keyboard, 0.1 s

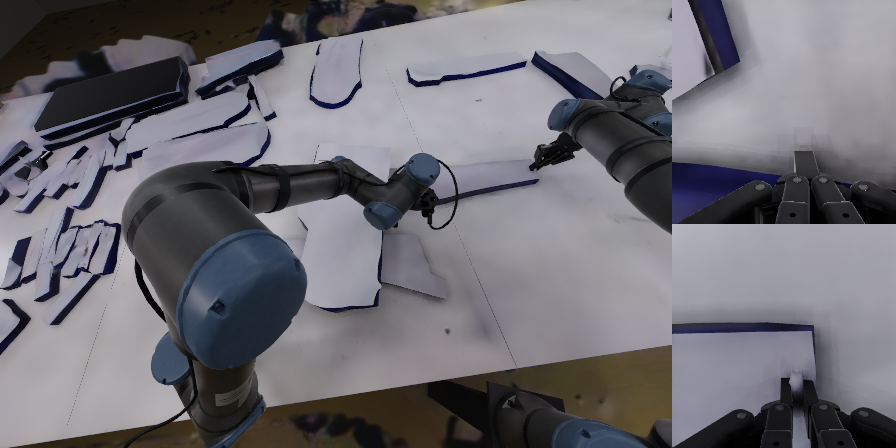R 635 714 580, -29 96 1, 95 29 -5, 9. L 104 723 414, -15 97 17, -13 15 -98, 0. Camera 747, -9 87 48, 99 10 0

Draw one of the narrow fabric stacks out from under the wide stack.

R> d6 s2 x9 L> x1
